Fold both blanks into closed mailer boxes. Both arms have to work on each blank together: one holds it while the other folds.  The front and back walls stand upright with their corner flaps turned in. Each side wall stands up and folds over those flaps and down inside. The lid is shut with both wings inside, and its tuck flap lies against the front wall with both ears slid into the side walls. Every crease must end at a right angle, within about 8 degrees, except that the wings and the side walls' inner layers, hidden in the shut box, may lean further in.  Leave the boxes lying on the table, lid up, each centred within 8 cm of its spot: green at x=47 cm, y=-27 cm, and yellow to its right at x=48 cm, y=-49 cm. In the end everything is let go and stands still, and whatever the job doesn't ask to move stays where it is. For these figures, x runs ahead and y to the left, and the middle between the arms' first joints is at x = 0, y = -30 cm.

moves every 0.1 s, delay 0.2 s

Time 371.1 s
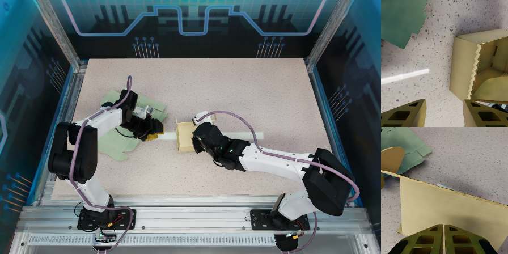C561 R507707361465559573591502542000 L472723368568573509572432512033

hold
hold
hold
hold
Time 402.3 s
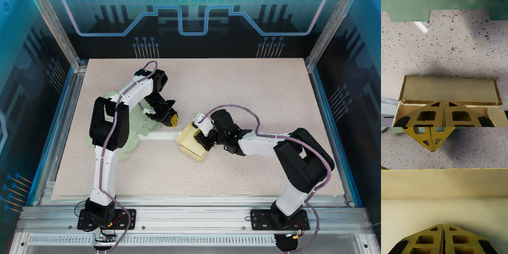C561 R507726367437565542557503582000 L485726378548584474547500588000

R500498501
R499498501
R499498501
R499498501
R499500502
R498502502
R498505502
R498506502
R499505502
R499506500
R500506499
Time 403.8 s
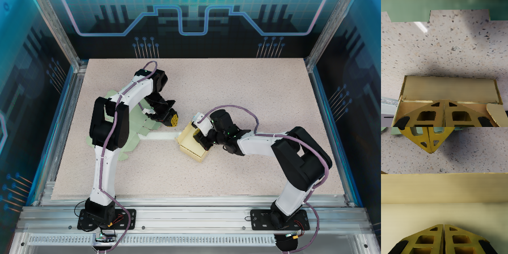C561 R506726368436564542557502582000 L485726378548584474547500588000

R492506484
R490506478
R492507476
R496507479498502500500
R499507481497502500500
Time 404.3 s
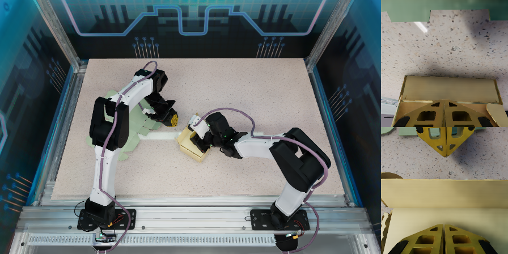C561 R502726365436563543556500583000 L485726378548584474547500588000

R503507484496502500500
R505507486496501500500
R506507487496501500500
R506507487496501500500
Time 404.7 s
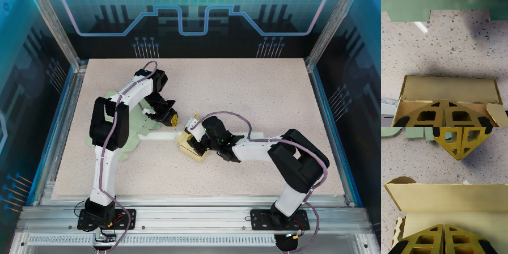C561 R500726363436563544557499582000 L485726378548584474547500588000

R506507487496501500500
R506507487496500500500
R505507489496500499500
R504507492497500499500
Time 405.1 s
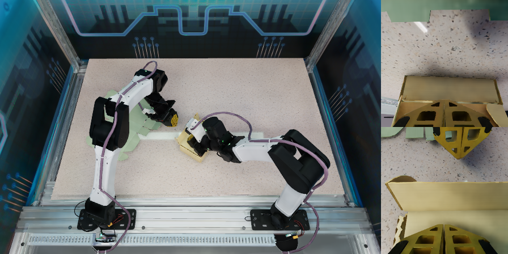C561 R500726363436562544557500582000 L485726378548584474547500588000

R503507493497500498500
R502506494497499498500
R502506495498499498500
R502506496498499498500
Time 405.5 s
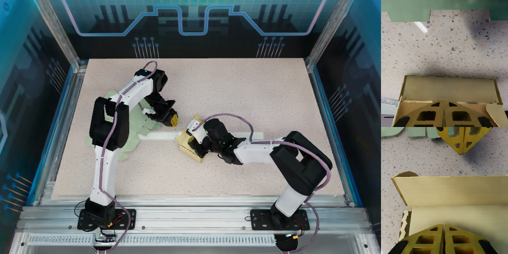C561 R501726361435562544558501582000 L485726378548584474547500588000

R502506496498500498500
R502506496498500498500
R502506496498500498500
R502506497
R502505497
R502504497
R502504497
R502504498
R502504498
R502504498
R502504498
R501504498
R501504498
R501504498
R502504498
R503493497498499498500
R504482495498499498500
R503484494497498498500
R499485497498497500500
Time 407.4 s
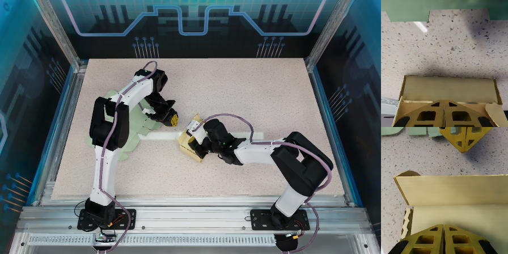C561 R502727359437565543557502582000 L485726378549584474547499588000

R507483513488496503500
R518481525477495503500
R529477537470495504500
R531474545470495505500
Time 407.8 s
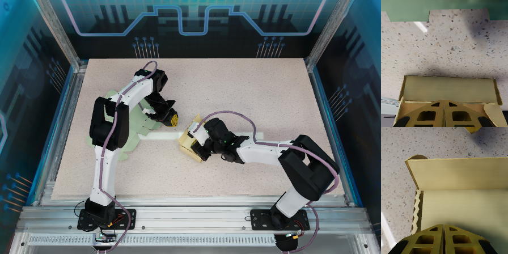C561 R506726357440574529556514582000 L485726378549584474547499588000

R525476542470491508500
R520479540470487510500
R518483542471486512500
R520486543472486512500
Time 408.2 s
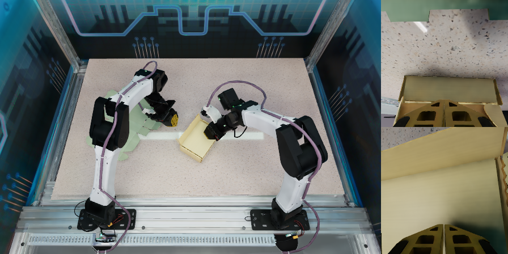C561 R519725371441581497558544569000 L485726378549584474547499588000

R513495532478487512500
R506504519484488511500
R502515509488489509500
R502525509489489506500
